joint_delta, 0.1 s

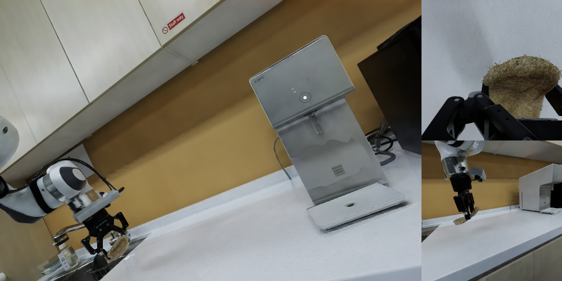R joints 54 23 -17 -102 -3 125 -28, 533 376 115, 10 -12 -99, -92 38 -14, 65. Camera 43 -295 283, 93 37 3, 34 -83 -44

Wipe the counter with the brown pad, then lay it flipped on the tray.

R498468489463460484468460
